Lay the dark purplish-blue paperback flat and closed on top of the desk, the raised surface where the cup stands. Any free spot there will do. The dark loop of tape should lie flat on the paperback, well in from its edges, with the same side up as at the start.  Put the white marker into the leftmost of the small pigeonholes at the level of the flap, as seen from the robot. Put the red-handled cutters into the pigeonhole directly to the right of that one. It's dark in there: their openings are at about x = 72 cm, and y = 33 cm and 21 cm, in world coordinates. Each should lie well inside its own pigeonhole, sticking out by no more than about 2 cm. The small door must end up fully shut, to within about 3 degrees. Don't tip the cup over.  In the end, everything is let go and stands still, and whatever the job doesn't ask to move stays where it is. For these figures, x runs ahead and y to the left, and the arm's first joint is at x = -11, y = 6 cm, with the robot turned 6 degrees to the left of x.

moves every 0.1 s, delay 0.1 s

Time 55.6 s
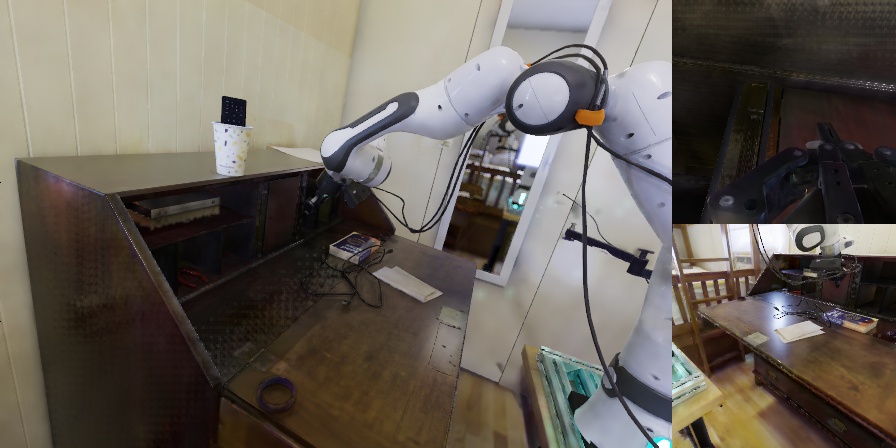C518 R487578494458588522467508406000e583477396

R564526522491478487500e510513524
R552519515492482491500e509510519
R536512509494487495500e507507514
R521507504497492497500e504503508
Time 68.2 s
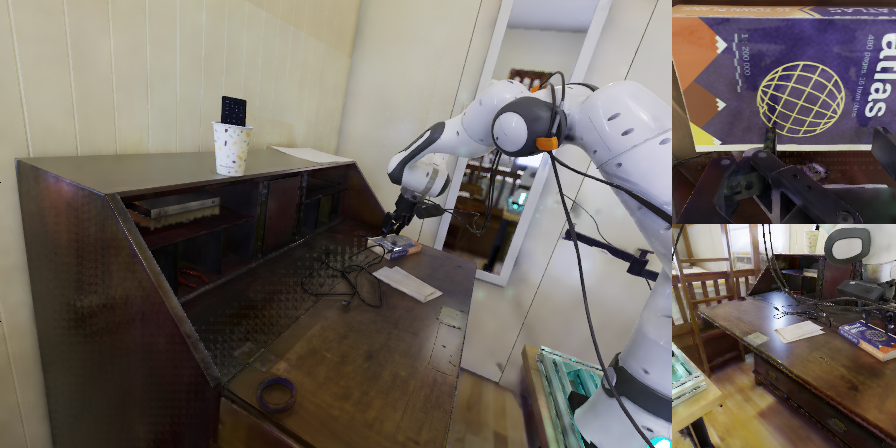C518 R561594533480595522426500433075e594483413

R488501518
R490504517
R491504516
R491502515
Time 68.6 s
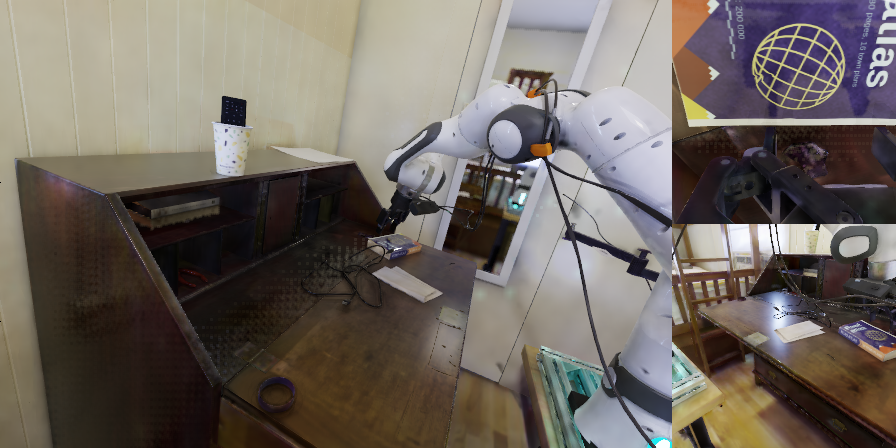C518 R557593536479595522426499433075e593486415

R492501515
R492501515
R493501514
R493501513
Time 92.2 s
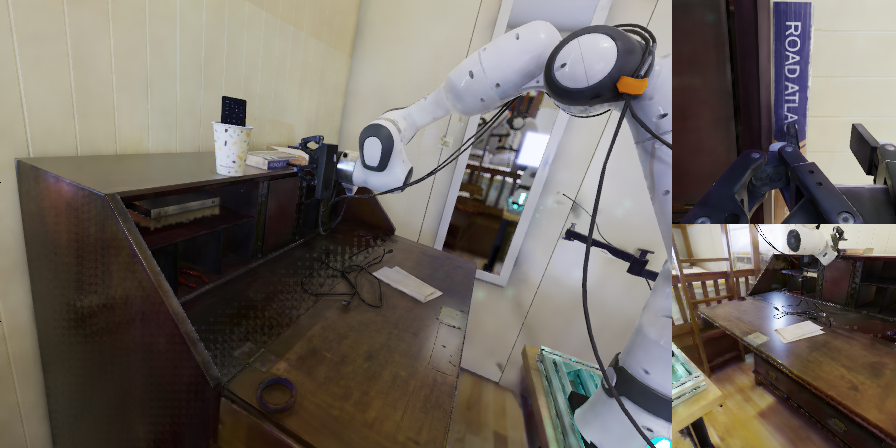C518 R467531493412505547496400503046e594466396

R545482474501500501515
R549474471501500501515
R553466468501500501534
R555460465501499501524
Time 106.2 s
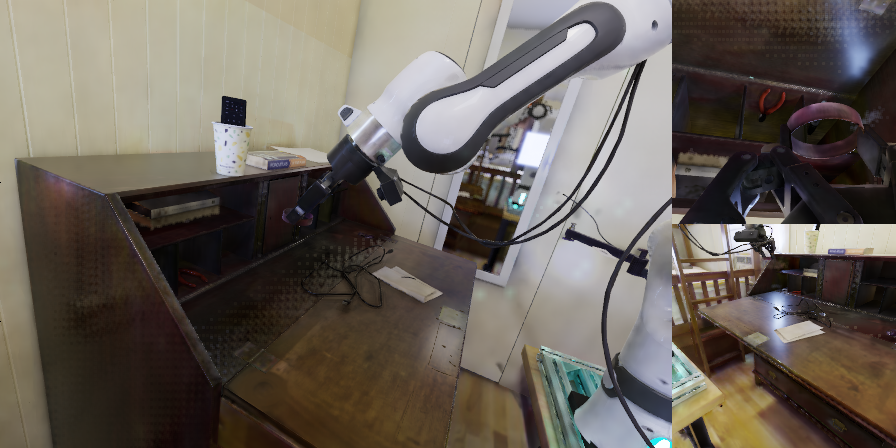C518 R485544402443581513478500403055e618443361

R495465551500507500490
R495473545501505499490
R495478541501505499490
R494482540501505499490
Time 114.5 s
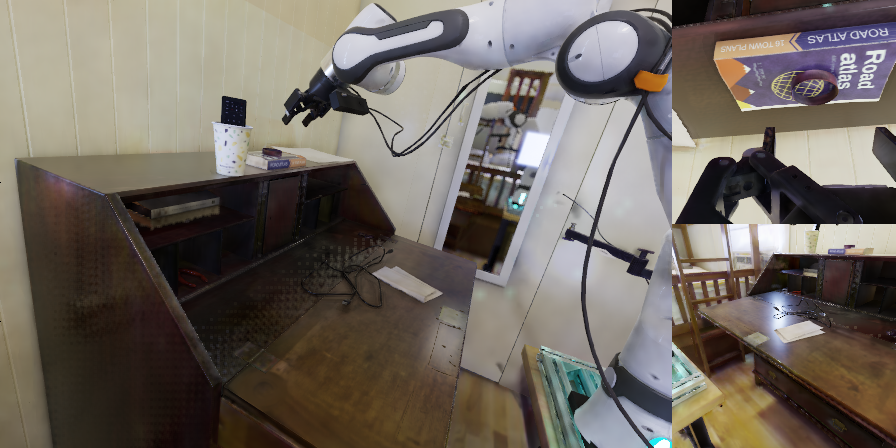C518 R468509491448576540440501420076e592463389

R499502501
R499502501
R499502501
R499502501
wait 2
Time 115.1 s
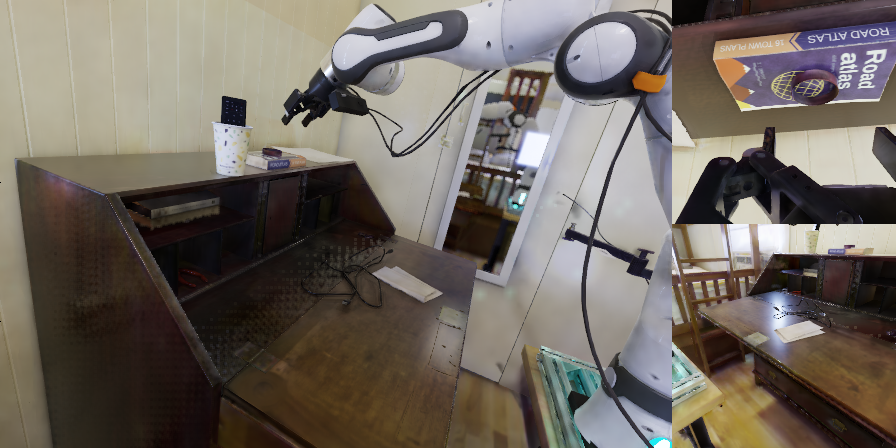C518 R468510491448576540440501420076e592463389

hold
hold
hold
hold
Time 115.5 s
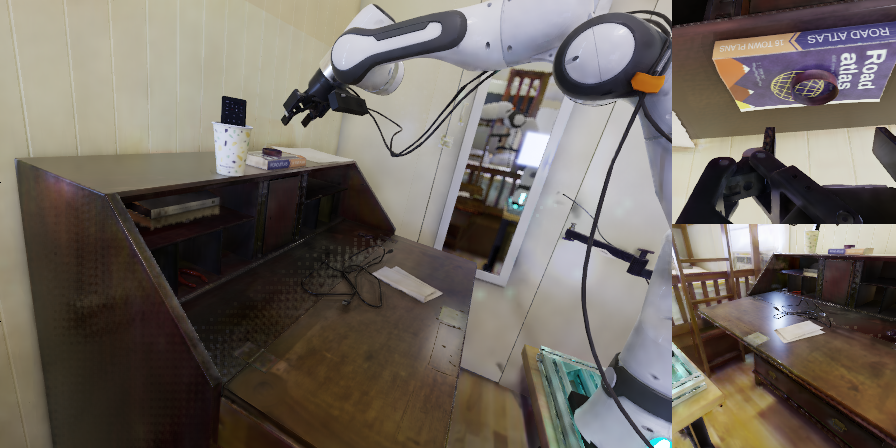C518 R468510491448576540440501420076e591463389

hold
hold
hold
hold
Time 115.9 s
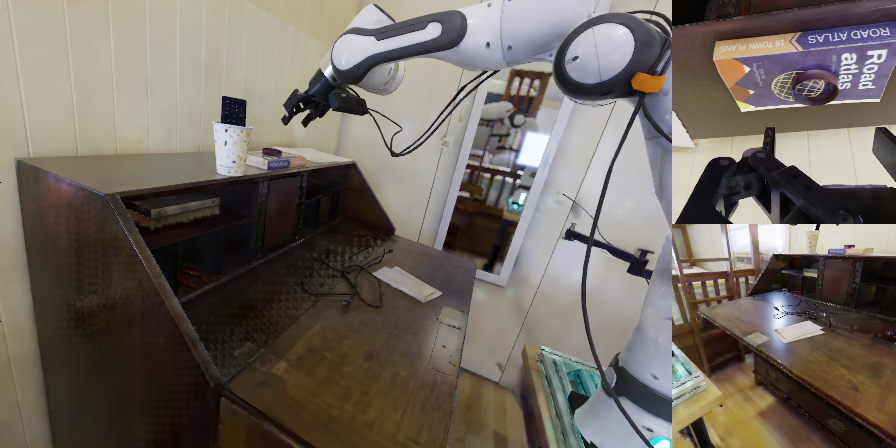C518 R468510491448576540440501420076e592463389

done
